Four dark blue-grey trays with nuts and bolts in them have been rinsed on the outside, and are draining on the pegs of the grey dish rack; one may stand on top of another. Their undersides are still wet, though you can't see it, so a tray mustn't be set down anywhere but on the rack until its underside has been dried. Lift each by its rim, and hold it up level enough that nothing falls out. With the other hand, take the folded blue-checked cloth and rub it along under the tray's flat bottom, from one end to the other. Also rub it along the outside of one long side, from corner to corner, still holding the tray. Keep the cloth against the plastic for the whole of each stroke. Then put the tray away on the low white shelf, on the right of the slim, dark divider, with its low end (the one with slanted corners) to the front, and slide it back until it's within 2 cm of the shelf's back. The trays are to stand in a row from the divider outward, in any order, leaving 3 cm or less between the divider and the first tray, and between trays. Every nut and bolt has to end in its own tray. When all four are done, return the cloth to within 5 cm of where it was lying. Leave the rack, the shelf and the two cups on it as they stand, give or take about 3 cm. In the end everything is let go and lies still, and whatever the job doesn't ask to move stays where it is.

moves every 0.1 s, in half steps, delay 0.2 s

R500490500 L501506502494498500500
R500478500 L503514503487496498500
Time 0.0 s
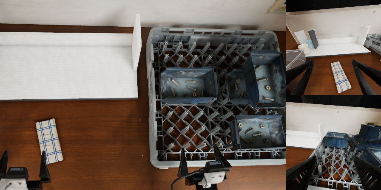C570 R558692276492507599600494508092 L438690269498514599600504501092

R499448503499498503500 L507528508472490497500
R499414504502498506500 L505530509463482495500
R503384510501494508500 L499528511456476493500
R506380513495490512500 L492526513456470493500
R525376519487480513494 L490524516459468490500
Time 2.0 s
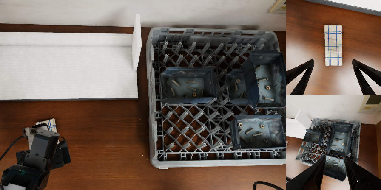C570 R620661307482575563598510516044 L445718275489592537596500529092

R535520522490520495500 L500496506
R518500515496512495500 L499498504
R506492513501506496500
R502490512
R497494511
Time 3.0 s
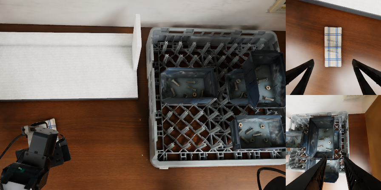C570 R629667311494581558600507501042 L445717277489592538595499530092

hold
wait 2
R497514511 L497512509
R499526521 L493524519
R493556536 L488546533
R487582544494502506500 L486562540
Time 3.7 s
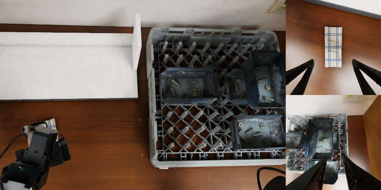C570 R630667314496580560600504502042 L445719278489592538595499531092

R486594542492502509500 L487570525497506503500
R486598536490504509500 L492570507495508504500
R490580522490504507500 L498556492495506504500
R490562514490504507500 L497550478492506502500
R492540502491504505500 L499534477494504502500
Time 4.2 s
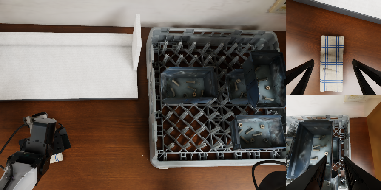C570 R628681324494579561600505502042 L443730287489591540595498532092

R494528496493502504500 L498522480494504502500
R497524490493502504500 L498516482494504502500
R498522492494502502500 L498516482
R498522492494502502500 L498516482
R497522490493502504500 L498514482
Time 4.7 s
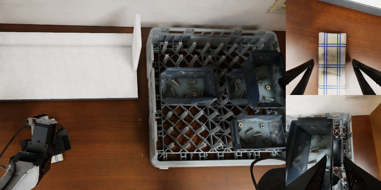C570 R628684326494580560600506501042 L443732286489591539595498531092

R498512492 L500512485
R496508495 L499508492
R499506496 L501504496
R499506496 L500504494
L500504494
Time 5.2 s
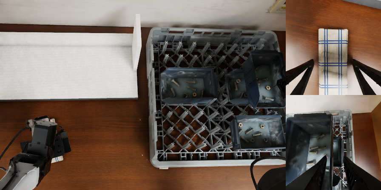C570 R627685325494581559600507501042 L442733285489592538595499530092

L500504494
L500504494
L500504494
L500504494
L500504494
L500504494
L498504494
R500500500500500500460 L500500494
R500502500500500500460 L500496494
R500500500500500500484 L500496494498500501460
L499496496500500500460
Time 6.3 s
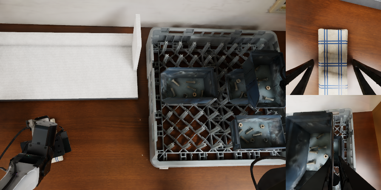C570 R627686325493581558600508501003 L443733285489592539595499530081

L499496498500500500475
L499496496500500500485
L499496496500500500485
L499496496500500500485
R500492500 L499496498
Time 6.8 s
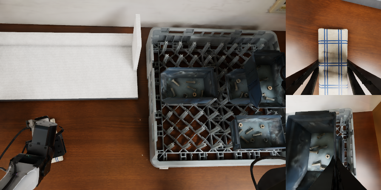C570 R627686325493581558600508501003 L443733285489592539595499530062

R500482500
R496458499504498499498 L501484502
R494434500508498498498 L501472504
R466422500513494496498 L507448510511512501490
R442412502521488493498 L516426522522522503490
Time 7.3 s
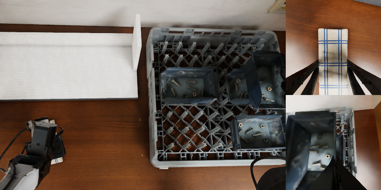C570 R626685323491583555599510500003 L442733282489593536596500530062

R396416496521480493498 L526418534539542502490
R359412487523474493498 L534426529544556505490
R340412484523472495498 L541438523545568504490
R338420481522472495498 L545440521547574502490
R343436481518474498498 L548440520547576497490
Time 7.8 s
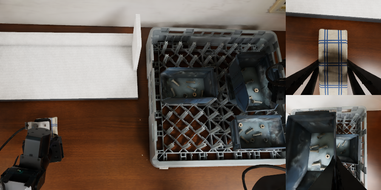C570 R607681321486582555599509512003 L445721284498583556600498506062

R347446480516476499498 L554440518548580493490
R348452479515476500498 L560438516548582487490
R352452478513478500498 L563434513549586482490
R354454478513478500498 L568432510547586476490
R355458480515480500498 L571434505546588473490
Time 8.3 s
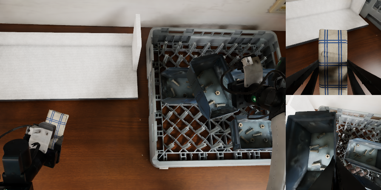C570 R574680317474581552594509532003 L450711287530562573593497464062

R355462480513480500498 L565442500536574474490
R357464479511482501498 L554440504532562477490
R359464480511482501498 L537440511529542484490
R361466480511484503498 L524448515524526490490
R362466481511484503498 L515458514517516494490
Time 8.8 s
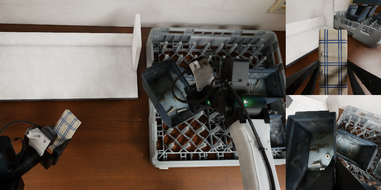C570 R542682314466583545587508549003 L458707287565543563572493431062

R362472481509484503498 L507466517513510496490
R367478486507484502498 L504470520512506498490
R370482495507486502498 L502470520510504499490
R401474507509490503498 L501476516510504499490
R426462511513494506498 L501484510506502498490
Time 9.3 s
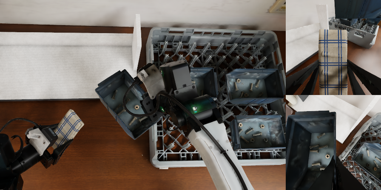C570 R510686307461585536577508564003 L460703288569538562568496427061

R462452519513500508498 L501494504
R479448519515502508498
R487450519513502508498
R487452517513500508498
R487452517513500508498
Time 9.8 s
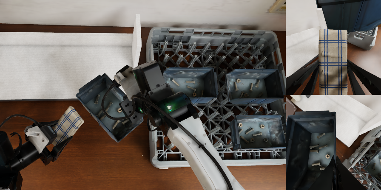C570 R505686307461585536576507565003 L460702288570537562567497426061

R488452514513500508498
R489460512511500507498
R493472504508500506498
R496482501505500503498
R499486498
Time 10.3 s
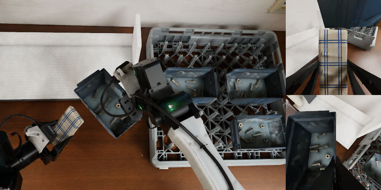C570 R503682309459582540576507565003 L460702288570536562567497426061

R499488498
R501490497
R501492497
R501492497
R501492497
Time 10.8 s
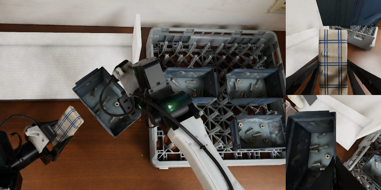C570 R503681309459582540576506565003 L460702289570536562567497426061

R501492497
R501492497
R502494499
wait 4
L510504526
L523506551
L536512579
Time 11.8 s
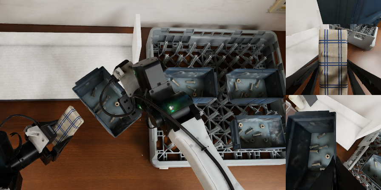C570 R503680309458581541576506565003 L460701290570536562567498426061

L543516589
L544512591494498500490
L542506585494496502490
L529484558
L517466534
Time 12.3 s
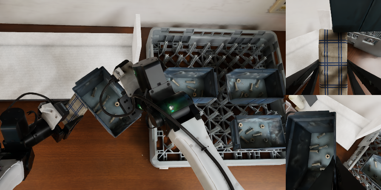C570 R503680309458581541576506565003 L469702310570536561566498425061

L506462511
L503454501
L503456497
L506462498506500500490
L518476484
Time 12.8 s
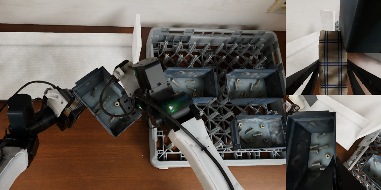C570 R503680309458581541576506565003 L469698313569538561568496426061

L529482467
L544484448
L552492433
L555494430
L553494430
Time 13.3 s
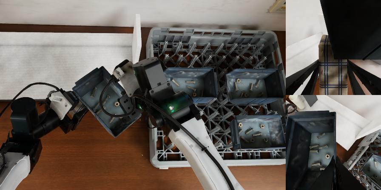C570 R503680309458581541576506565003 L475696308569538562567498426062

L549496432
R502504499 L549496432
R502504499 L548496432
R502504499 L546498435
R502504499 L544498435
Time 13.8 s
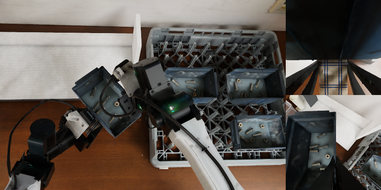C570 R503680309458581541576506565003 L486696295570538561566498425062

R502504499 L544498435
R502504499 L536498442
R500504500 L530500450499494498490
R500504500 L504518459502494499490
R500504500 L482536464
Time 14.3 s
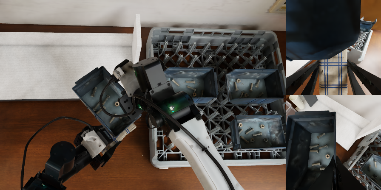C570 R503680309458581541576506565003 L497696283570538560566498424062

R500504500 L446534437
R500504500 L423526409
R499504498 L423474411
R499504498 L441430429
R499504498 L481414468508504498490
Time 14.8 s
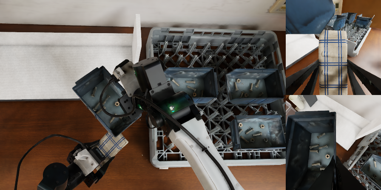C570 R503680309458581541576506565003 L486698268568541561568496427062

L514406504511506496490
L534448529508504498490
R499504498 L541500531
L538532528
L530530528
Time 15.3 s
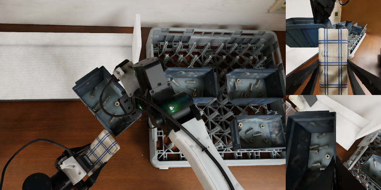C570 R503680309458581541576506565003 L488685270571535562566498425062

L516512518
L507504508
R497502497 L490494516
R495500497 L478490530
R495500497 L464488545
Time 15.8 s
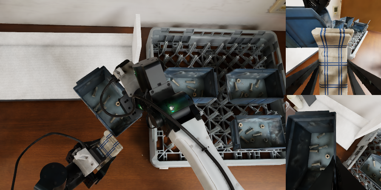C570 R504680309460581542576505564003 L491691274569539561567497426062

R495500497 L460484551
R495500497 L460482553506506500490
R497500497 L461480555508508499490
R494500496 L459478555508508499490
R494502496 L459478555508508499490
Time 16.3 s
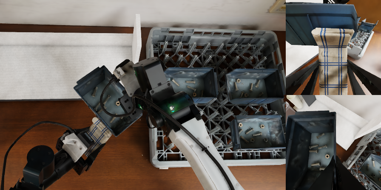C570 R504680310460581542576504564003 L482691284567540562569495428062

R494500496 L460478553508508499490
R494502494 L460480553508508499490
R492502494 L458482553507506502490
R492500494 L457484556507506502490
R492502494 L455484556507506502490
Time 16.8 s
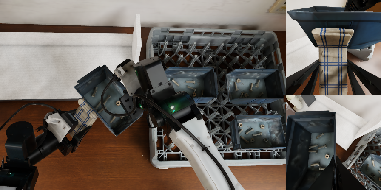C570 R504680310460581542577505564003 L472690296568539562569495427062

R492500494 L455486556507506502490
R492500494499494503498 L462486550507506502490
R492500496 L468486544507506502490
R492500496 L468488512504504501490
R494500496 L464488486504504501490
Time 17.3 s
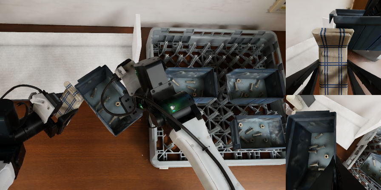C570 R504680310460581542578506563003 L462689307569538562568495427062

L462490468504504501490
R504500505 L463486457507506502490
R518502517506508494498 L481482462509508501490
R526504521506512492498 L499488471509508501490
R526504521506512492498 L509500476504508501490
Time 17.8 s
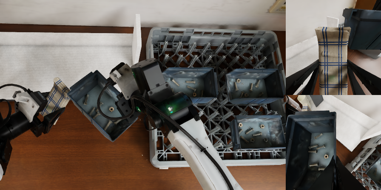C570 R500680306453580536572511569003 L453688305567538563570496428062

R521502519506512492498 L510504478502506499490
R518502515504510494498 L508504479502506499490
R512502511503506497498 L508504479
R508500506 L507502483
R504496507 L508500487
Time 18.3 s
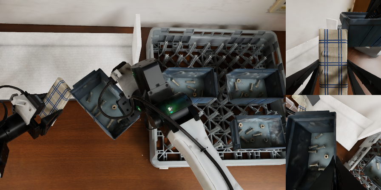C570 R502681308457582539574506567003 L453688304568538563569497427062

R504494507 L510500491499506498490
R504492507 L508498493
R502494506 L507498496
R501494504 L507496496
R498498494
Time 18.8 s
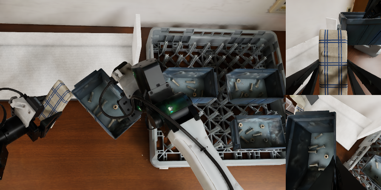C570 R503681309458581541575505566003 L454688302570536561566497425062

R496498493 L497504505
R496498493 L496504506
R496496493 L496504506
R496496493 L496504506
R494496496 L496502506
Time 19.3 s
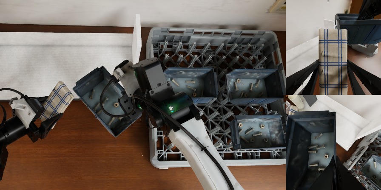C570 R503681309459581541576505565003 L454687302571536561566497425062

R494496496 L497502505
R495496497 L497502505
R497496497
R497496499
R500496500
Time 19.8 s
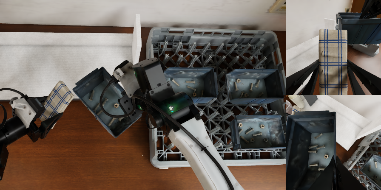C570 R503681309458581541575506566003 L454688302569537562567497426062

R500496500
R500496500
R500496500
R500496500
R500496500
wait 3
L500496500
hold
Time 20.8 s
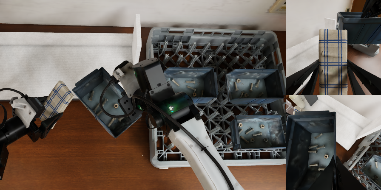C570 R503681309458581540575506566003 L454688302569537562567496426062

R501506496500508500498 L497506497497492505490
R501514489500516500498 L493514492494484508490
R505540475500536500498 L486536482484466516490
R507566462497552497498 L479556469476450523490
R512588452492566496498 L473572462466438526490
R519594456492578496498 L461582462460428526490
R526594458494584496498 L452588461455424523490
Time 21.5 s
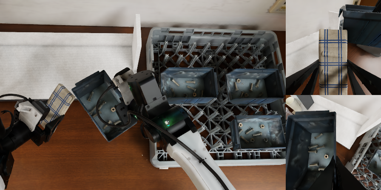C570 R501686304464580549585507551003 L454693299554549568579497439062

R529588461498588494498 L445588461455420523490
R532586462503590495498 L443586460454418519490
R533584466505592496498 L442582456455418517490
R535588466506592494498 L439580454456416512490
R536598467504592492498 L442580456455418510490
